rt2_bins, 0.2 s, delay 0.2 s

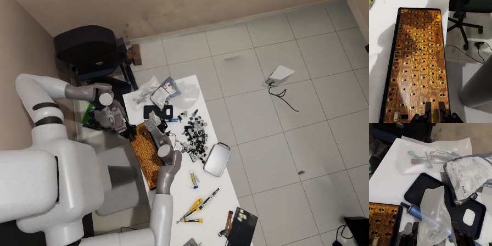R 342 198 56, -9 77 -63, 96 23 15, 48. L 195 150 59, 12 -75 -65, -99 -15 0, 11. Camera 409 -80 1132, 7 21 -97, 96 -29 1

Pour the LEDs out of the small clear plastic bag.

0 131 111 128 138 124 131 93 128 128 128 128 128 128 215
